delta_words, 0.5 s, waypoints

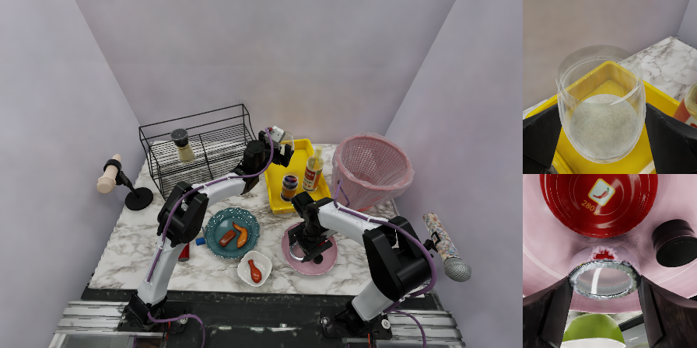R 135 821 317, 0 100 -1, 52 -1 -85, 68. L 84 650 669, 60 0 80, 80 3 -60, 82. Camera 846, 0 78 63, 100 0 0

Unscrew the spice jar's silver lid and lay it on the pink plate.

R right 1 down 1 away 2 tipnear 1 cw 1 close 41 L right 45 down 59 away 48 tipnear 4 cw 5 tipright 1 close 40
